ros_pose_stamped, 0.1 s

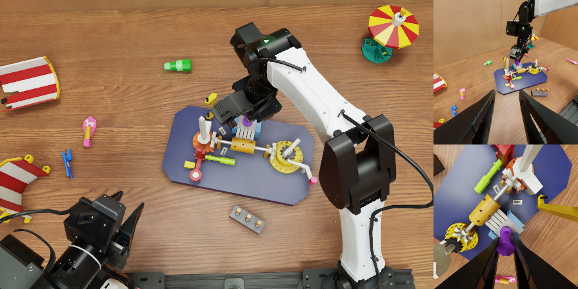R 376 -45 100, -7 11 -99, 85 52 0, 21. L 140 181 280, 80 -45 -41, -50 -87 -2, 39. Camera 30 36 886, 33 -1 -94, -2 -100 0
right_pose: {position: {x: 0.3757, y: -0.0452, z: 0.1000}, orientation: {x: -0.487, y: -0.871, z: -0.032, w: 0.057}}
right_gripper: {position: 0.0213}
left_pose: {position: {x: 0.1405, y: 0.1814, z: 0.2799}, orientation: {x: 0.810, y: -0.220, z: 0.527, w: 0.132}}
left_gripper: {position: 0.0389}

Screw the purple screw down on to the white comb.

right_pose: {position: {x: 0.3758, y: -0.0452, z: 0.0952}, orientation: {x: -0.486, y: -0.871, z: -0.033, w: 0.058}}
right_gripper: {position: 0.0000}
left_pose: {position: {x: 0.1406, y: 0.1815, z: 0.2799}, orientation: {x: 0.810, y: -0.221, z: 0.528, w: 0.131}}
left_gripper: {position: 0.0399}
